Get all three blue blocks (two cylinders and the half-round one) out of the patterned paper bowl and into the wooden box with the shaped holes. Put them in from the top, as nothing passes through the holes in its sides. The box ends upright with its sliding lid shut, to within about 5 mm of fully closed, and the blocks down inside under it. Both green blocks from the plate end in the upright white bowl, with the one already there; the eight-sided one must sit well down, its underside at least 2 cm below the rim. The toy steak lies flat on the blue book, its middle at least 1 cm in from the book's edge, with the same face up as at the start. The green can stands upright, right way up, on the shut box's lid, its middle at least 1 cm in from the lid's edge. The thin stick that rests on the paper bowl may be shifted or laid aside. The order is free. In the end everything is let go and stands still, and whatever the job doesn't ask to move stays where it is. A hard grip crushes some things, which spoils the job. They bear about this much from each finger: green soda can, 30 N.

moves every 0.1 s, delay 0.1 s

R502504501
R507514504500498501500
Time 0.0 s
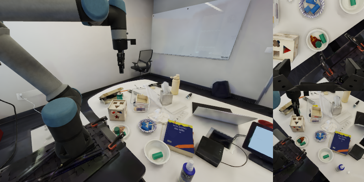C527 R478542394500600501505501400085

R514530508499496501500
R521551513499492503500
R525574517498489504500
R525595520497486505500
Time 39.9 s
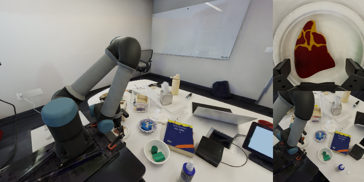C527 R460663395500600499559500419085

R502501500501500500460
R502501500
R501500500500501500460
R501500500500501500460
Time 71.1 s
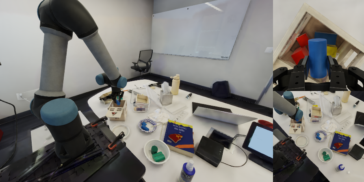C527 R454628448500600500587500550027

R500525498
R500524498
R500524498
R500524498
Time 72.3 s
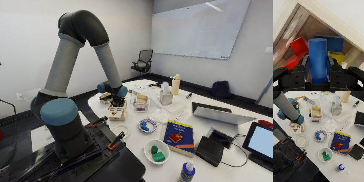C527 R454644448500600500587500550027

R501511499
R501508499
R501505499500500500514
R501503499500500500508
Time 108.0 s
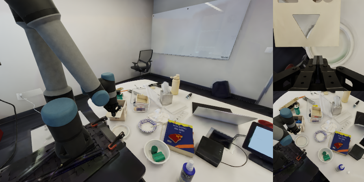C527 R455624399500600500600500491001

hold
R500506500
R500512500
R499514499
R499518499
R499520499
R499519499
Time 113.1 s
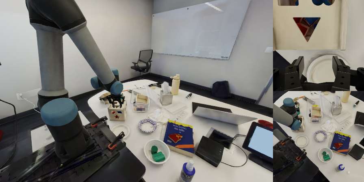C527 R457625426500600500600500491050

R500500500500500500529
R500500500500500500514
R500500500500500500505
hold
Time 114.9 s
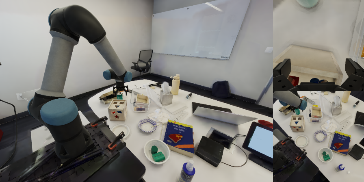C527 R460626473500600500599500512084

R460515592500487500500
R465513569500490500500
R475510544500493500500
R484508525499496500500
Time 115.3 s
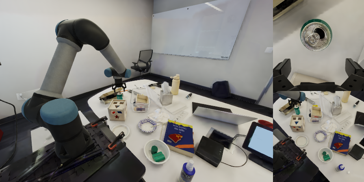C527 R452628496500600501597500523084

R490506512
R494505505
R496505502
R497504500
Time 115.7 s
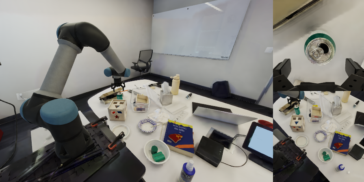C527 R449629501500600501597500525084

R498504499
R499503499
R499502499
hold
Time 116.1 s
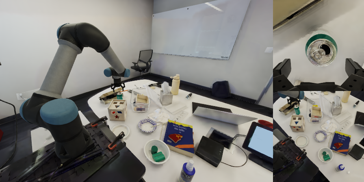C527 R449630501500600500597500525084

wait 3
R502504503
R503509506500498500500
R505514509
R504513509
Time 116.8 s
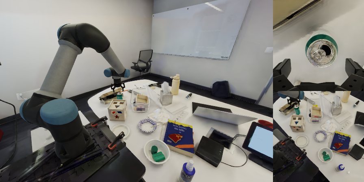C527 R449631501500600499597500526084

R504515507
R503518505
R503520504
R502517503
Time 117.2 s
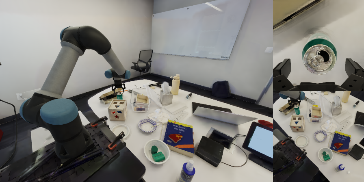C527 R449635503500600499596500527084

R502518502
R502519501
R502521501
R502518501
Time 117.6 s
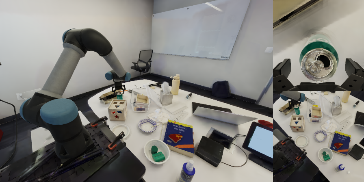C527 R449639503500600499596500527084

R502515501
R502512501
R502508501
R502506501
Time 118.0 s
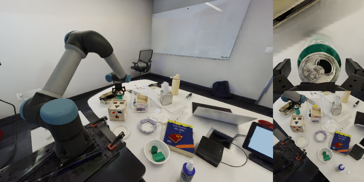C527 R449643503500600499596500527084

R502503501501500500478
R502501501501500500478
R502500501501500500478
R501501501
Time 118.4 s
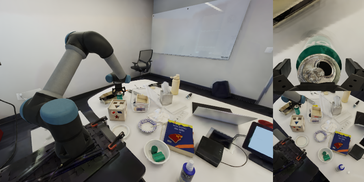C527 R449644503500600500596500527080

R501500500500500500486
hold
R500494500
R500488500
R500482500
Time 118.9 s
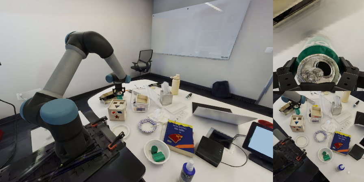C527 R450644503500600500596500527062

R500479500
R500476501
R501474501
R500472501
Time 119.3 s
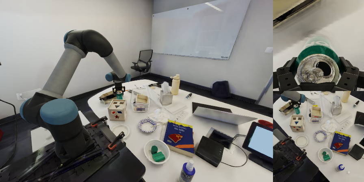C527 R450641503500600499596500527062

R500474501
R500479501
R500484501
R500489501
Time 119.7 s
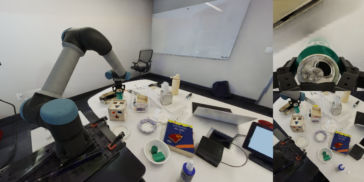C527 R450636503500600499596500527062

R500491501
R500493501
R500496501
hold
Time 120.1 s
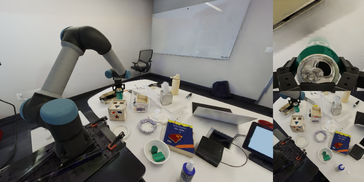C527 R450634503500600500596500527062

hold
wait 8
R502495495
R508479479500503500500
R516456456500506500500
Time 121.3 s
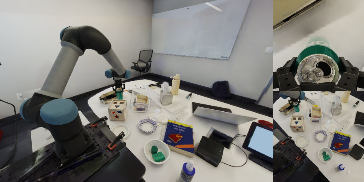C527 R450633503500600500596500527062

R522432428500510500500
R524416401500513500500
R519430416500511500500
R514430401500513500500
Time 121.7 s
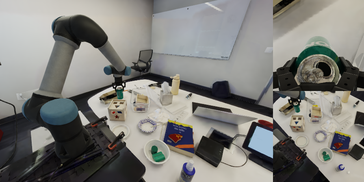C527 R454620489500600500598500521062

R507436392500514500500
R504451413500511500500
R498456408500512500500
R494465415500511500500
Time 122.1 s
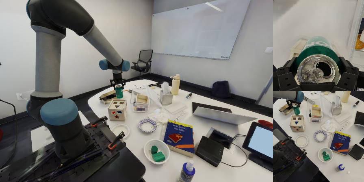C527 R456605466500600500599500511062

R493474428500509500500
R494482448500506500500
R496490467500504500500
R498494481
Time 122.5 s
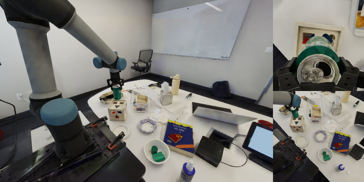C527 R455598449500600500600500503062

R499497490
R500498494
R500498496
R500499498
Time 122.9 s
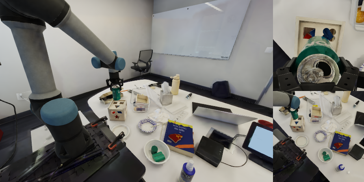C527 R454598446500600500600500502062

hold
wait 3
R500506500
R500512500
R500517500
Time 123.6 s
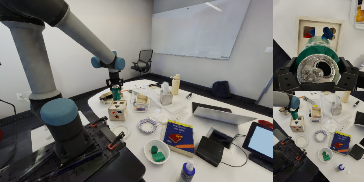C527 R454597446500600500600500502062

R500522500
R500524500
R500525501
R500526501
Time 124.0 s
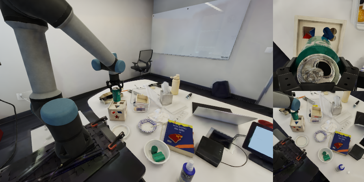C527 R454601446500600500600500502062

R500526500
R500526500
R500522500
R500519500
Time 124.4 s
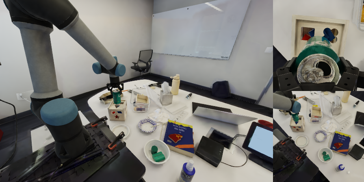C527 R454607446500600500600500502062

R500514500
R500510500
R500507500500500500522
R500504500500500500522
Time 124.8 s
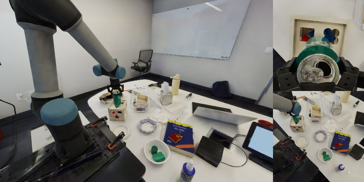C527 R454610446500600500600500502062

R500503500500500500522
R500503500500500501522
R500502500500500501514
hold
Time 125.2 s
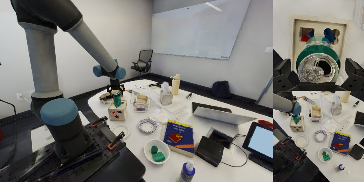C527 R454611446500600500600500502084

R500494500
R500487501
R500481501
R500479501
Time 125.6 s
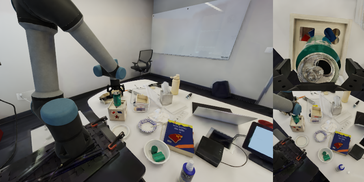C527 R454611445499600500600501501084

R500476501
R500475501
R500473501
R500475501
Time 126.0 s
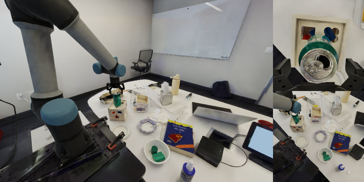C527 R454606445499600499600501501084

R500475502
R501474502
R501473502
R500475502
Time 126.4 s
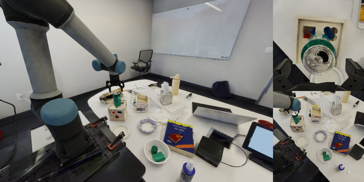C527 R454601445499600499600501501084

R500480501
R500486501
R500490501
R500493501
